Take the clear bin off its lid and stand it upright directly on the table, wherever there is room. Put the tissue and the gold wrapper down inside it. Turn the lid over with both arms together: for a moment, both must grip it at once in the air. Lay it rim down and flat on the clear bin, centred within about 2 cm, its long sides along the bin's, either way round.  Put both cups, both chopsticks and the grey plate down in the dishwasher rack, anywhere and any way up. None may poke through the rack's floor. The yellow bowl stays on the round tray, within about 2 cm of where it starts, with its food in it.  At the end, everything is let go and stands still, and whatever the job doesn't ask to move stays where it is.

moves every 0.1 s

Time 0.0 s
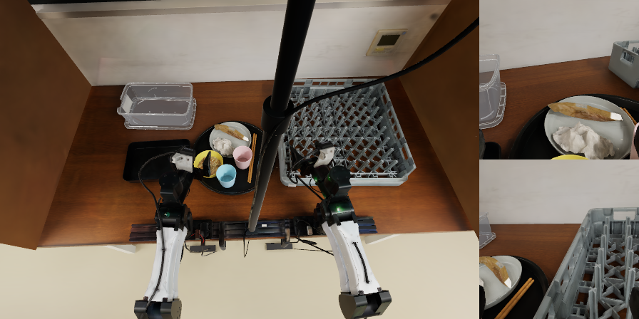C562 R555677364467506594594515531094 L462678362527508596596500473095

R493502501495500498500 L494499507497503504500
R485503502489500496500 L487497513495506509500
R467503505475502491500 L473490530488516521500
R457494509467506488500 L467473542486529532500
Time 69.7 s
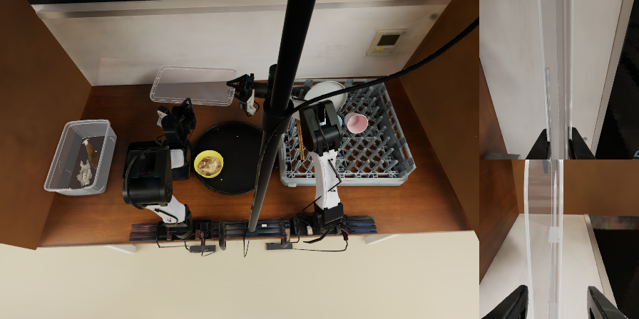C562 R487667423401501511499400500039 L452669411511502599498400503013

L499501499499500496490
R509501499 L488501500499497496490
R518501498 L477502501499495496490
R543498490498505500506 L449505490499481497490
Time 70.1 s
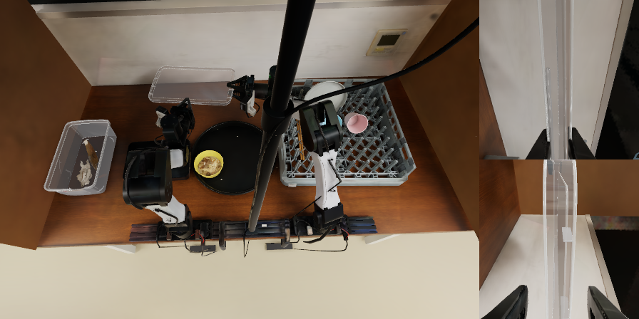C562 R489669422401502512498400502041 L449669411508502600497400503013

R565490481499510500506 L423509478498468497490
R578471468501526501528 L402516455497452497490
R577458458503540501526 L390524435496441496490
R554464467503536501528 L396527432496441496490
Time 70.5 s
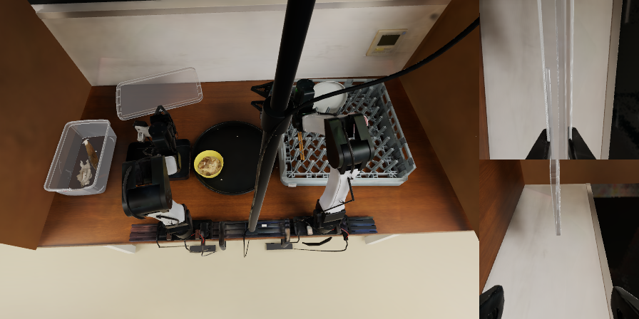C562 R512662408407503536498400502075 L421671401465502593497400501013

R535475486502528502517 L405526435496444496490
R521496505498518501514 L414525438496449496490
R513508508495511501507 L419527439496451496490
R506506508497505501500 L421533440495452495490
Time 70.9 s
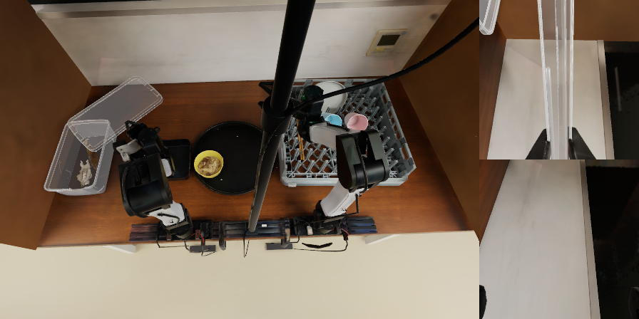C562 R517658406414501551498400499093 L394674385423503564496400501013

R502505506497501501500 L423533442495452495490
R501505505 L423528453497452496490
R502505505 L424527461498453498490
R502504506 L430533476499460498490
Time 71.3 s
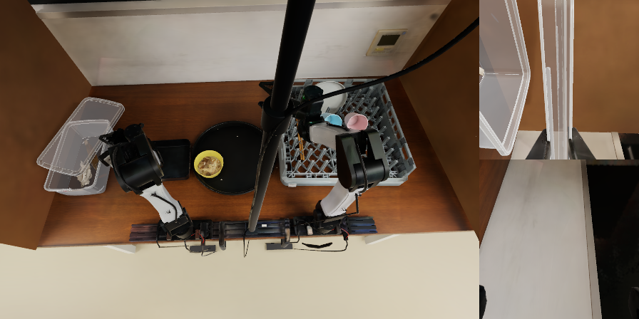C562 R517658407414501551498400500093 L372680376404506527495400502012

R502503505 L437538486498465498490
R502503505 L455535494499475498490
R503503505 L469529498499482498490
R502502504 L488520493499490498490
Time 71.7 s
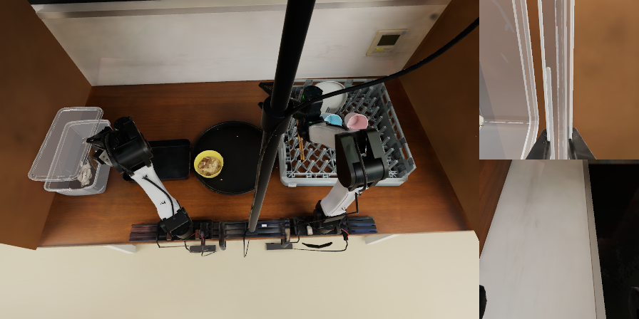C562 R517659407414502551498400502093 L355688377400505499495400501012

R501499503 L498514490499495498490
R501497503 L501513487499497497490
R501497502 L501513489499497497490
R501498502 L501513489498498497490
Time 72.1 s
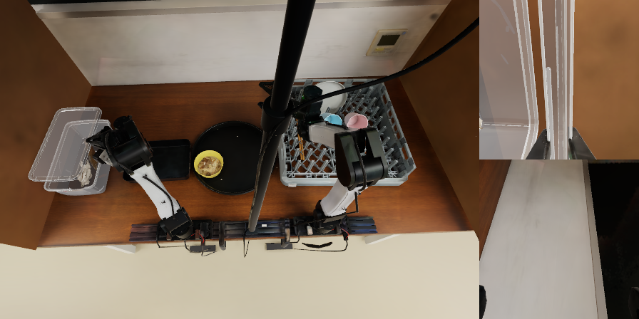C562 R517659407414502551499400502093 L354688377400505498495400500012

L501513489498498498490
L501512489498498498490
L501513489498498497490
L501512490498498497490
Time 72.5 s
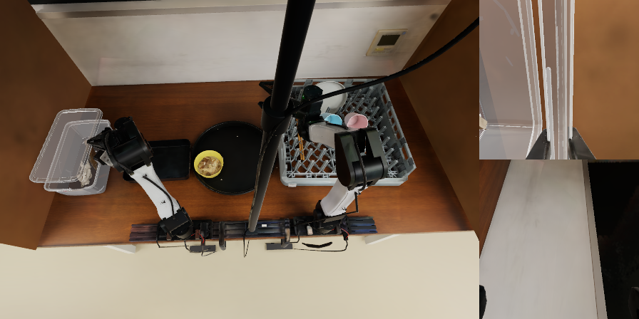C562 R517659408414502551499400502093 L355689377400506498494400501012

L500508492
L499504495
L499502497
L500502498
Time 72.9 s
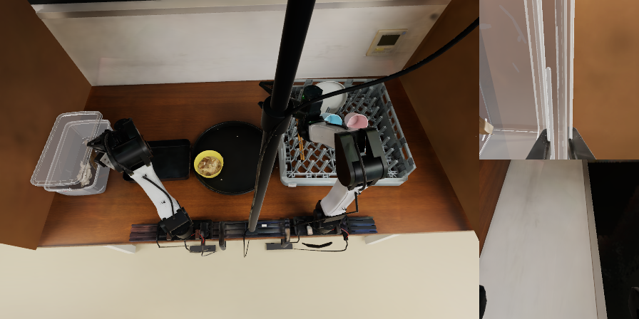C562 R517659408414502551499400502093 L355691375400507496493400501012

hold
hold
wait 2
L504505500500498500490
L507511499500495500490
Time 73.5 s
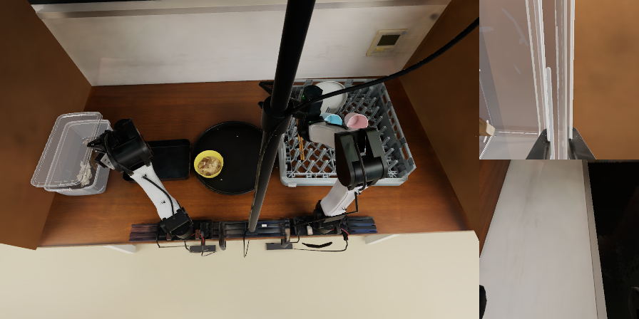C562 R517659408414502551499400502093 L355691374400507495493400501012

L508516500499496500490
L506521501
L506515505
L505509505
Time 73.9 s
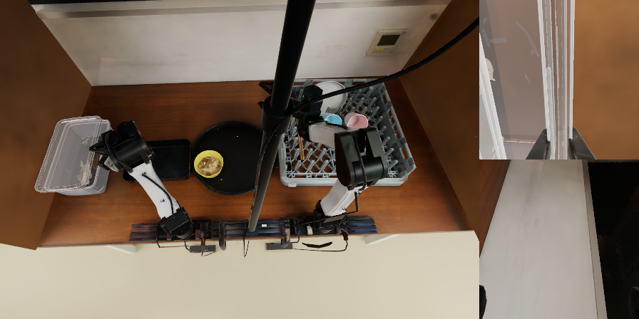C562 R517659408414502551499400502093 L355695372401507490493400501012

L505505506
L504505506
L504503506500502500514
L504500506500502500507
